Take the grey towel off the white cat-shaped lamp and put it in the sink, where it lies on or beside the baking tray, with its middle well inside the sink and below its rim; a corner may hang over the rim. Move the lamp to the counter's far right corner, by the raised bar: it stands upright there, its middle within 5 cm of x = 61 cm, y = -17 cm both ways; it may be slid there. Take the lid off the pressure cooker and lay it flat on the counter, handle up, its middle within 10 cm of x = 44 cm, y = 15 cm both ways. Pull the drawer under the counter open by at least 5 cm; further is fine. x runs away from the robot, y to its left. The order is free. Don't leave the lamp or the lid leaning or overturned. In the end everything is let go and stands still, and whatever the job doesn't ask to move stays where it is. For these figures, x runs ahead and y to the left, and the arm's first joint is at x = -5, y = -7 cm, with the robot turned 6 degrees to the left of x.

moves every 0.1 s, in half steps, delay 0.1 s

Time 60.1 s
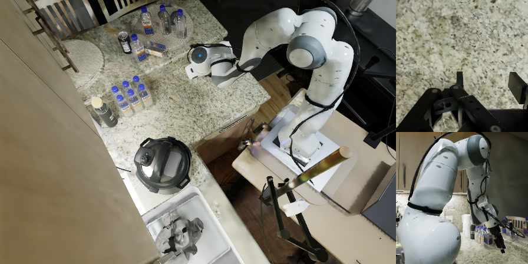C567 R515775456513592538593501464061e593644396

R458414369484492500500
R456414369484492500500
R456414371484494502500
R452414370484494502500
R447412371484492502500
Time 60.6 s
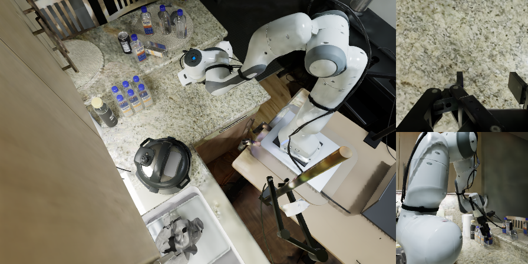C567 R507759432511594532594501466061e599638385

R443412373482492501500
R440412370482492501500
R438412370482492501500
R436412370480492501500
R440424380482492501500
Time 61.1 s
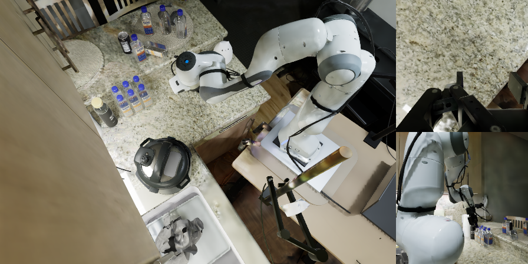C567 R498744409508596526595501468061e604636377

R444434393482494499500
R449444404484494500500
R460460428484498500500
R458466425484498500500
R455468419484498500500
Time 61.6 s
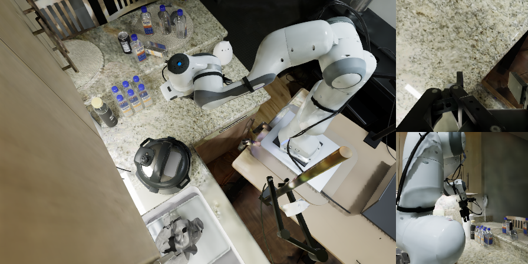C567 R492733392505598521596501471061e604636375

R449464406484498500500
R453472417484500500500
R450474414484500500500
R448476412482500497500
R443474401482498497500
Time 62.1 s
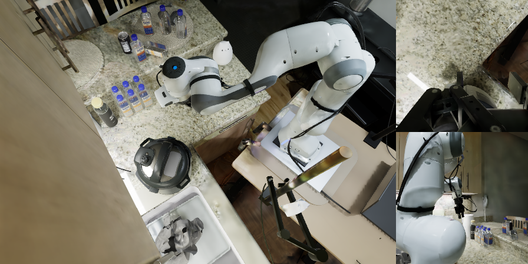C567 R487726380503598518596502472061e603637374

R449480416484498498500
R448482412482498497500
R448484408482498497500
R444482399482498497500
R451486414482500497500
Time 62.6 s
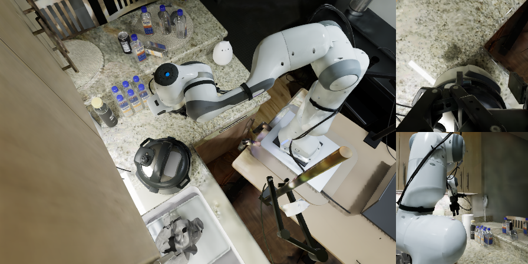C567 R481722367502599515596502473061e598638374

R450486410482500497500
R448488408482498497500
R444488397482498497500
R452492412484498498500
R450494410484498498500
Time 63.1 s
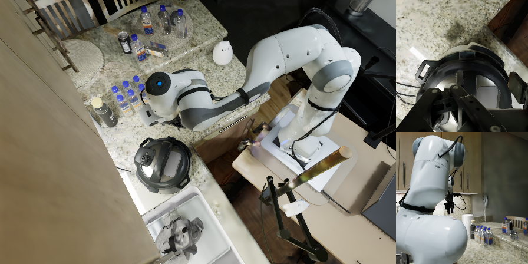C567 R476719353500599510597503474061e592641373

R449496416484498496500
R449496416484498496500
R452498423486498496500
R458500440488498496500
R463502450490500497500
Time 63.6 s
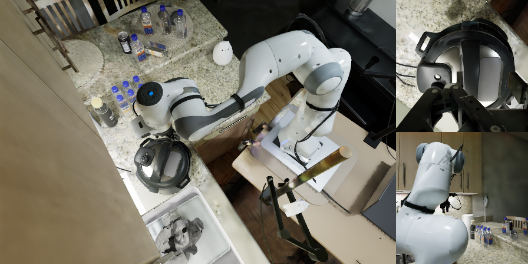C567 R470718340499600505597502475061e586644372

R465502459492500497500
R467502461494498497500
R471502464494498497500
R473502466494498497500
R474502468494498497500
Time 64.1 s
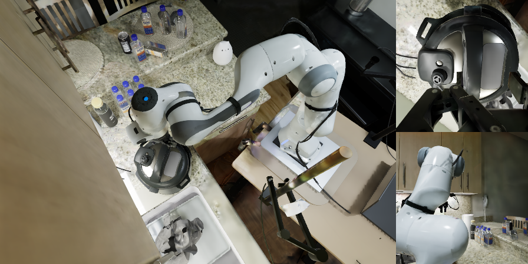C567 R468718334499600502597502475061e582646372

R474504470494498497500
R474504472494498497500
R477504477494500497500
R478504481
R482504485
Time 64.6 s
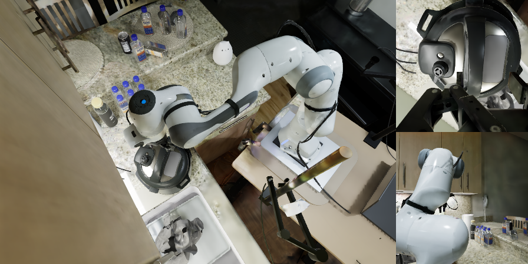C567 R466718331498600501597502475061e580648371

R484504488
R484504488
R486506488
R485504490
R487502492
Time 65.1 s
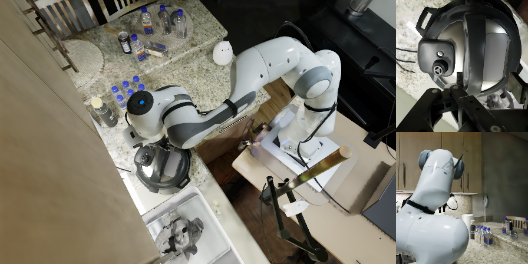C567 R465718330499600500597501475061e578649371

R490496497
R494494499
R498494500
R502496500
hold
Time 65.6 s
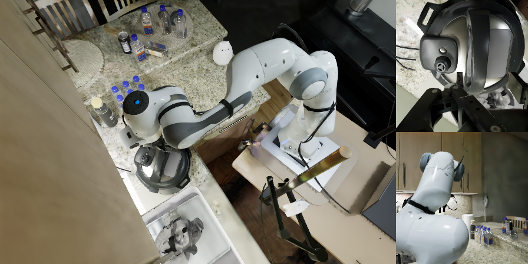C567 R463718329500600499597500475061e576650371

R504500503
R504500503
R503502505
R504500503
R504500503
R504500503
R504500503
R504500503
R504502503
R504502503
R504500503
R504500503
R502500502
R502498502
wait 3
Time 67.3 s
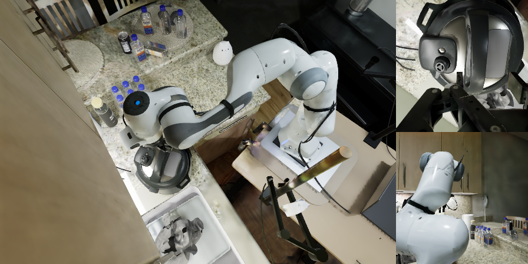C567 R464718329500600499597500475061e576650371

hold
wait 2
R498522498
R499544494
R497570490500502500500
R496588485
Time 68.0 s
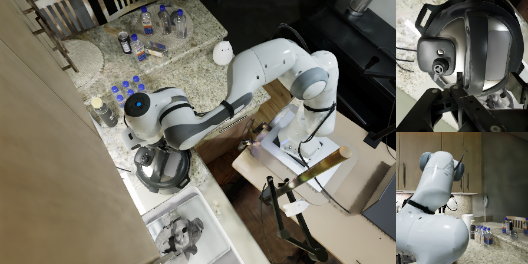C567 R465721329500600500597500476061e577650371

R494578485500506502500
R492574485
R490566486
R488548486
R486544488
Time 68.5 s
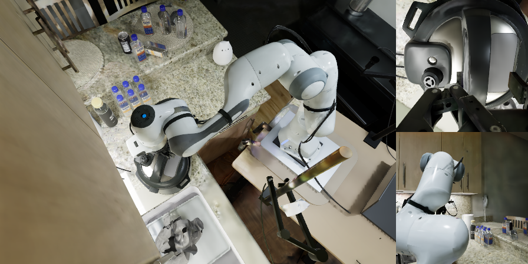C567 R466734328501600501597499474061e576650371

R486540488
R486538488
R486532488
R484530488
R484528488
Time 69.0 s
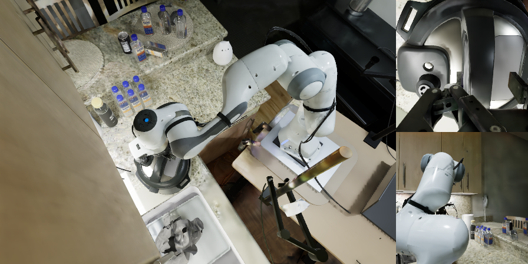C567 R466740328501600501597499474061e575651371

R484528486
R484528486
R484528486
R484526486
R484520486
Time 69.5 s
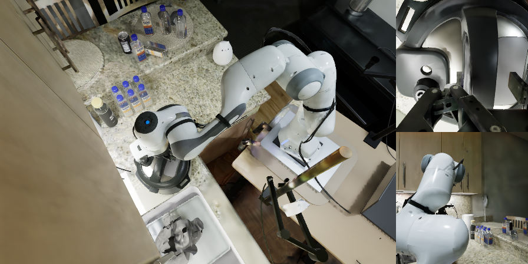C567 R466743328501600501597499474061e574652372

R484514486
R484510486498502502460
R484508486498502502460
R486508488498502502460
R487506490498502502460
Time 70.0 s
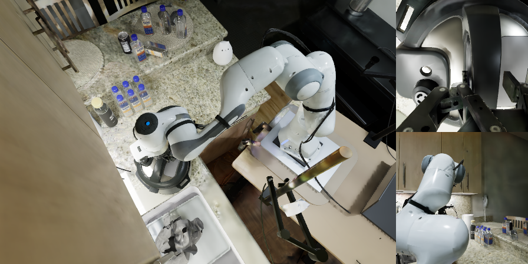C567 R465745328500600500597500474043e574652372

R493504491498502500462
R499502492498500498470
R499502492498500498470
R499502492498500498470
R499502492
R499502492
R499502492
R499502492
R499502492
R499502492
R499502492
R499502492
R499502492
R499502492
R499502492
R499502492
R501486494
R500472498
R500444498
R502416498
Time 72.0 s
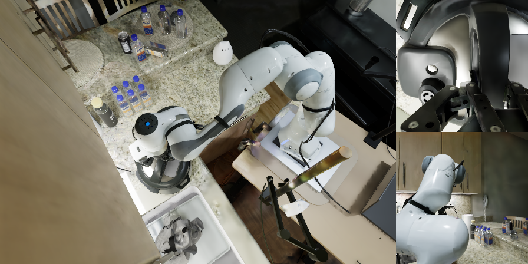C567 R464745328499600500596501473030e573652372

R502396498
R502382498
R504400499
R508422499
R512442500
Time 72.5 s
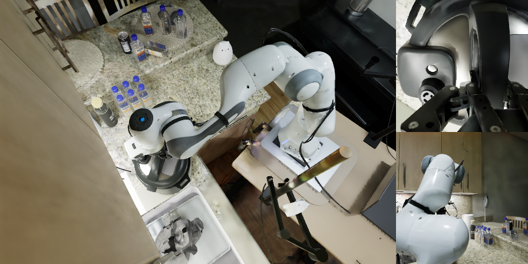C567 R463736328499600501596501473030e574652371

R514452500
R514454500
R512458502
R510466503
R507482505
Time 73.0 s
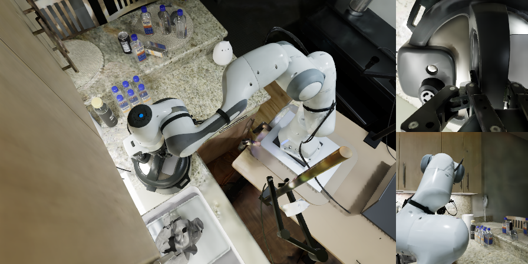C567 R463731327500600500596500472030e574652371

R503496505
R499508504
R499512504
R500512502
R500510498
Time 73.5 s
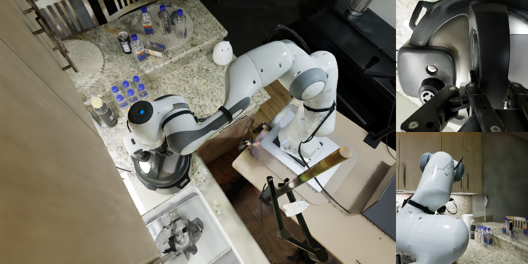C567 R464728328500600500596500473030e576650371

R499508496
R497504495
R495502495
R494502497
R492500499
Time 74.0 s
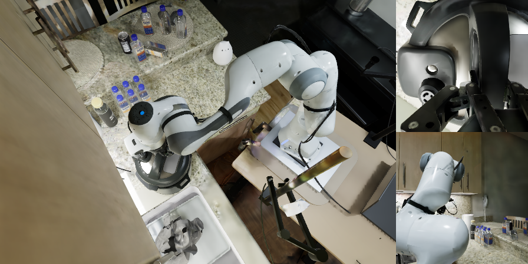C567 R465729328501600500596499474030e576650371

R492500499
R494500499
R496500499
R509500523500496500490
R519500551500492500490
R530500577500488500490
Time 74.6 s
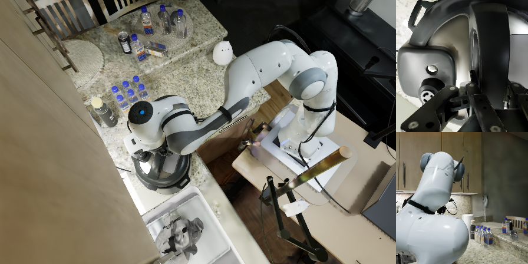C567 R464729328500600499597500474030e576650372

R541496595502486500490
R552492602504484501490
R550488576504488501490
R552488572504488503490
R554490572504486503490
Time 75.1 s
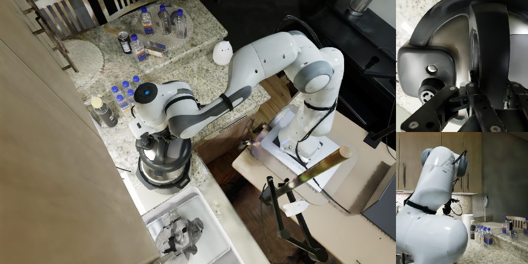C567 R468730344501600498598499482030e582646376

R557492585504484503490
R548492571504488503490
R548492577504488503490
R549490580504488503490
R552490588504486503490
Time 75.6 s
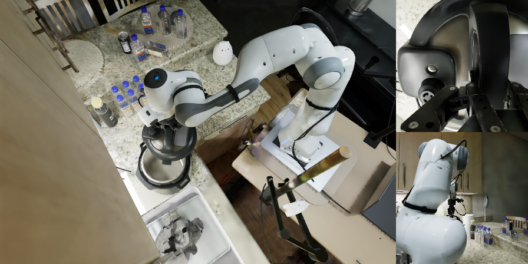C567 R473730356501600498599499490030e589642377

R545490571504490503490
R546490575504488503490
R548492577504486503490
R550492586502484502490
R545492569502488502490
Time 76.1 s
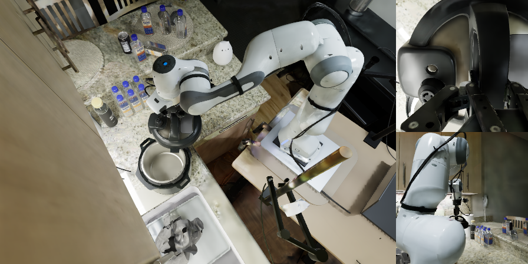C567 R479731370501600499600499498030e595639377

R544498573502488502490
R544504573502486502490
R549510582502484502490
R541506564502488502490
R541512564502488502490
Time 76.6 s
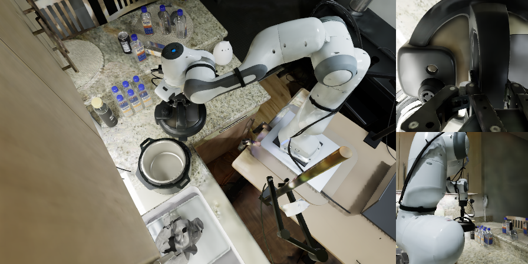C567 R484733384501600499600499506030e600638378

R541520564502486502490
R545528571502484502490
R538520558502488502490
R538526558502488500490
R539532556502486502490
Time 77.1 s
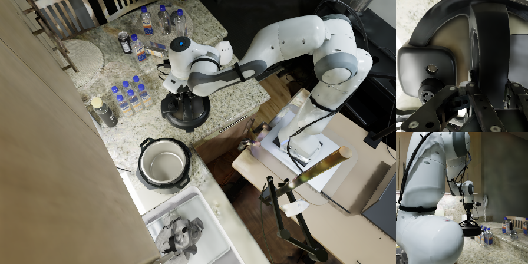C567 R489739397501600499599499514030e601637379

R540542562502484502490
R533532549502488502490
R533538549502488500490
R531544551502486500490
R530554557502484500490
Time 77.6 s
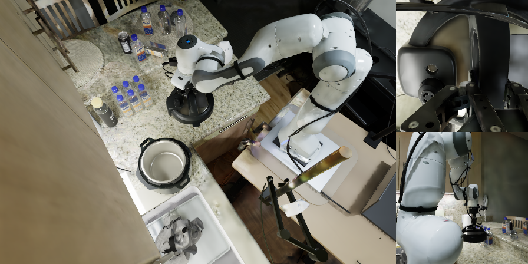C567 R494747407500600499598500521030e602637381

R524544548502488500490
R525550552502486500490
R524552556502486500490
R528560562502482500490
R523546550502486498490
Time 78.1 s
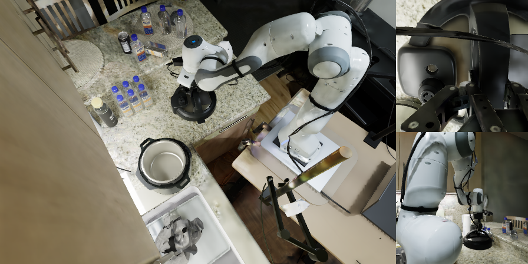C567 R498756415500600498596501527030e600638384

R525550554502486498490
R524552556504484499490
R527560564504482499490
R525548552504486499490
R524556548505486497490
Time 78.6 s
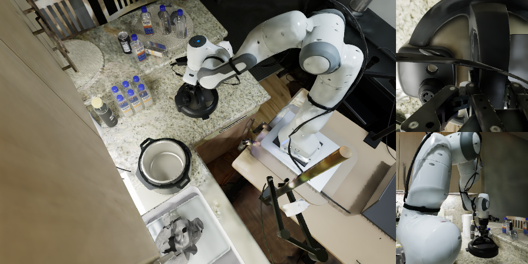C567 R502768426499600498594502535030e596640389

R522562544505486497490
R517556537504486499490
R514560526504490499490
R512556518504492499490
R511550510505494497490
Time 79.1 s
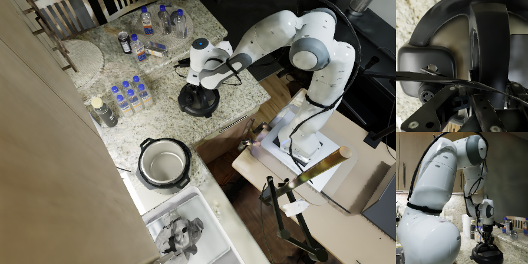C567 R504778432499600498592502540030e592644395

R509540505505494497490
R509532505505496497490
R507526505504496499490
R507520505
R508514503505496497490
